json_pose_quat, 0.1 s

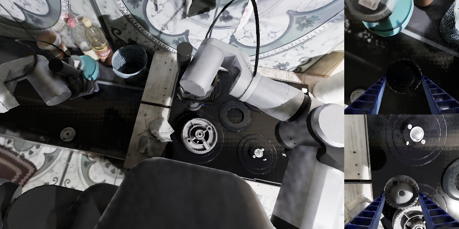R 406 -34 181, 17 0 -99, 4 -100 1, 64. L 384 411 142, 35 17 -92, 43 -90 0, 67. Camera 139 -1 800, 31 6 -95, 19 -98 0
{"right": {"position": [0.406, -0.034, 0.181], "rotation": [0.001, 0.996, 0.019, 0.083], "gripper": 0.064}, "left": {"position": [0.384, 0.411, 0.142], "rotation": [0.045, -0.956, -0.218, -0.192], "gripper": 0.067}}

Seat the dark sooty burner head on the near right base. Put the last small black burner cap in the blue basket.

{"right": {"position": [0.401, -0.043, 0.180], "rotation": [0.002, 0.996, 0.015, 0.083], "gripper": 0.048}, "left": {"position": [0.418, 0.394, 0.144], "rotation": [0.049, -0.951, -0.230, -0.200], "gripper": 0.050}}
